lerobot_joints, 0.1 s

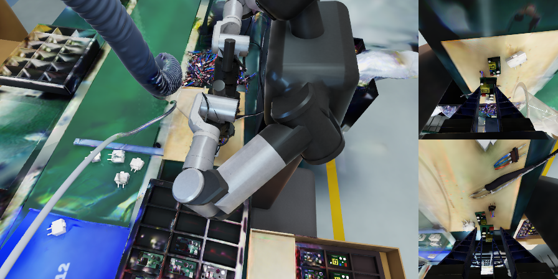R joints -62 -57 69 -139 -63 72 95, 204 -44 111, 0 25 -97, -100 0 0, 53. L joints -55 51 -65 -136 60 77 -92, 207 36 95, 0 -25 -97, 100 -1 0, 33. Camera 141 579 916, 10 -53 -84, -98 -19 0
{"right_j1.pos": -61.8, "right_j2.pos": -56.8, "right_j3.pos": 68.8, "right_j4.pos": -138.9, "right_j5.pos": -63.0, "right_j6.pos": 71.5, "right_j7.pos": 95.2, "right_grip.pos": 52, "left_j1.pos": -54.6, "left_j2.pos": 51.5, "left_j3.pos": -64.5, "left_j4.pos": -135.7, "left_j5.pos": 60.3, "left_j6.pos": 77.2, "left_j7.pos": -92.2, "left_grip.pos": 32}

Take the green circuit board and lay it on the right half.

{"right_j1.pos": -61.8, "right_j2.pos": -56.2, "right_j3.pos": 69.1, "right_j4.pos": -138.4, "right_j5.pos": -62.7, "right_j6.pos": 71.6, "right_j7.pos": 95.4, "right_grip.pos": 52, "left_j1.pos": -54.6, "left_j2.pos": 51.3, "left_j3.pos": -64.6, "left_j4.pos": -135.4, "left_j5.pos": 60.3, "left_j6.pos": 77.3, "left_j7.pos": -92.1, "left_grip.pos": 0}
